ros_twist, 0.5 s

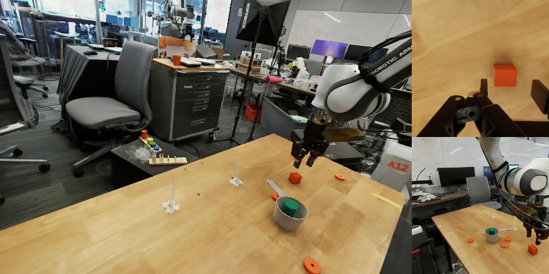R 617 -141 84, -1 0 -100, 33 94 0, 57. Camera 378 558 456, 67 -60 -44, -61 -78 13

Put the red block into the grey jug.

twist: {linear: {x: 0.007, y: 0.002, z: -0.058}, angular: {x: -0.01, y: 0.01, z: 0.01}}
gripper: {position: 0.057}
